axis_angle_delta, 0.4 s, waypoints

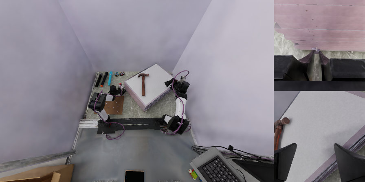R 341 -351 252, 93 15 -33, -4 -85 -52, 87. L 374 127 59, 57 -75 -33, -80 -60 -2, 10. Camera -170 18 977, 51 -3 -86, -2 -100 3

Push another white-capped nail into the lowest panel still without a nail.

right position: 0.0 0.0 0.0; rotation: -0.43 -0.74 0.51 0.1
left position: 0.3 -0.4 0.0; gripper: 0.3
